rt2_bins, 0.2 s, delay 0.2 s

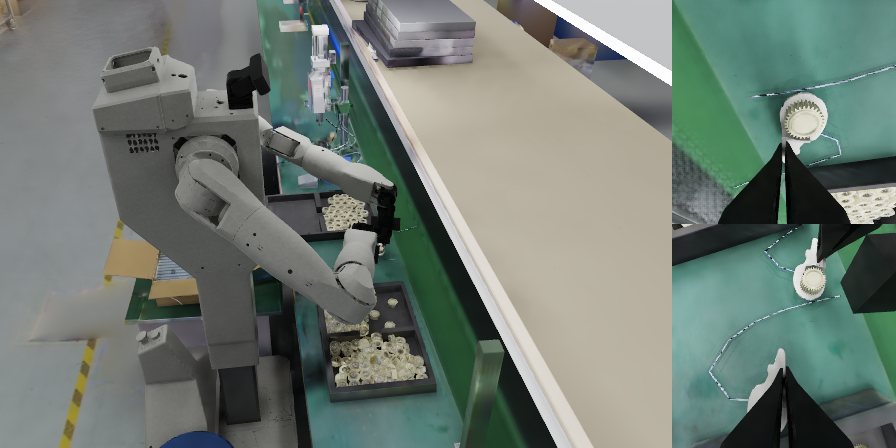R 447 78 60, 14 47 -87, 95 -31 -2, 3. L 548 217 37, 1 7 -100, -97 26 0, 3. Camera 130 -1469 1299, 12 82 -56, 99 -14 0

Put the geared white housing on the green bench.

0 116 137 115 128 128 137 255 126 127 123 128 128 128 255
